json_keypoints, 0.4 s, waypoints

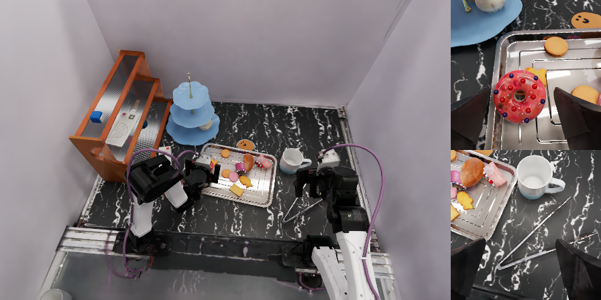R 215 -271 207, 82 19 -54, 22 -98 0, 91. L 339 110 40, 96 -13 -24, -14 -99 -3, 89. Camera -198 8 973, 56 2 -83, 7 -100 2
{"right": {"points": [116.2, -292.9, 271.2, 202.7, -216.7, 206.6, 227.2, -324.6, 206.9]}, "left": {"points": [223.7, 125.7, 68.0, 331.5, 55.9, 38.2, 347.0, 163.7, 41.1]}}

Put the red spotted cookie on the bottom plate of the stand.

{"right": {"points": [116.2, -292.9, 271.3, 202.7, -216.4, 206.7, 227.3, -324.8, 207.1]}, "left": {"points": [226.6, 125.5, 65.8, 336.6, 63.7, 38.4, 348.7, 158.1, 39.4]}}
